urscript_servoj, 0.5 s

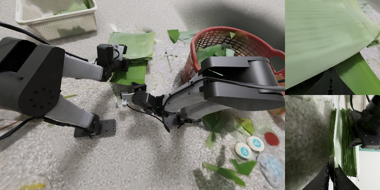R joints 74 89 14 45 48 -56, 204 20 81, 88 35 -33, 37 -4 93, 9. L joints -20 93 32 28 19 -8, 355 33 88, 62 -60 -51, -52 -80 30, 0. Camera -64 24 561, 38 -9 -92, -12 -99 5
servoj([1.2950, 1.5581, 0.2374, 0.7908, 0.8363, -0.9734]) # right
rq_move(231) # right
servoj([-0.3561, 1.6196, 0.5669, 0.4844, 0.3396, -0.1362]) # left
rq_move(255) # left

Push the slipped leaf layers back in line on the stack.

servoj([1.4741, 1.4379, 0.2414, 0.5223, 0.8156, -0.8213]) # right
rq_move(255) # right
servoj([-0.3370, 1.6879, 0.5691, 0.5674, 0.2405, -0.1133]) # left
